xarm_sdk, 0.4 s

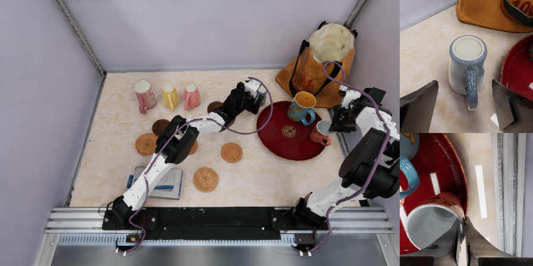R 336 -485 84, 50 -7 -86, -15 -99 -1, 7. L 513 -198 70, 71 -68 -16, -69 -72 1, 73. Camera -107 17 855, 49 4 -87, 1 -100 -4
right.set_servo_cartesian([336.0, -485.0, 83.6, -179.6, -30.4, -9.0])
right.set_gripper_position(67)
left.set_servo_cartesian([513.5, -198.2, 69.9, 175.2, -81.0, -38.9])
left.set_gripper_position(713)

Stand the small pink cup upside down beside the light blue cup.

right.set_servo_cartesian([334.8, -483.2, 83.0, -179.6, -30.3, -8.9])
right.set_gripper_position(0)
left.set_servo_cartesian([514.0, -199.8, 120.7, 183.5, -86.2, -48.2])
left.set_gripper_position(724)
